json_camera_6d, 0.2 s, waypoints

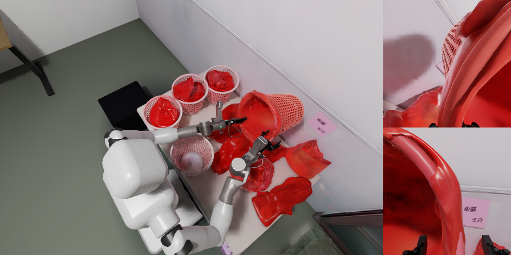R 422 51 973, 78 -55 30, 62 67 -41, 69. L 333 -55 1168, 97 -22 13, 16 11 -98, 6. Camera 1576, 0 -45 -89
{"right": {"position": [0.422, 0.051, 0.973], "rotation": [-0.028, -0.505, -0.863, 0.624, 0.666, -0.409], "gripper": 0.069}, "left": {"position": [0.333, -0.055, 1.168], "rotation": [-0.206, -0.968, -0.143, 0.157, 0.111, -0.981], "gripper": 0.006}}

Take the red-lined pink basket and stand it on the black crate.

{"right": {"position": [0.411, 0.059, 0.969], "rotation": [-0.028, -0.505, -0.863, 0.624, 0.665, -0.410], "gripper": 0.070}, "left": {"position": [0.332, -0.056, 1.168], "rotation": [-0.207, -0.968, -0.143, 0.160, 0.111, -0.981], "gripper": 0.000}}
